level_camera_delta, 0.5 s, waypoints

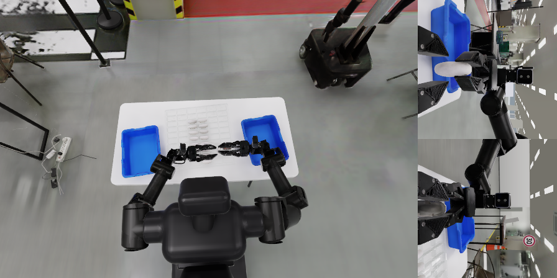R 62 1123 382, -100 7 0, 0 0 100, 22. L 33 1155 379, 99 6 12, 12 0 -99, 36. Camera 1328, 0 93 37, 100 0 0

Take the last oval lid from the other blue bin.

R492500500500500500490 L506502500501500498499
